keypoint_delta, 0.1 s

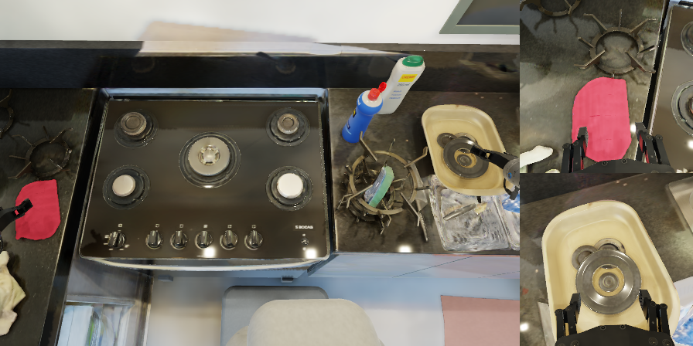R 608 824 386, 18 74 64, 96 1 -27, 72. L -622 838 241, -23 74 63, 94 0 34, 60. Camera 982, 0 93 37, 100 0 0

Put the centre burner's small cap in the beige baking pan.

R500484493496501501505499498 L500500500504500502496500499
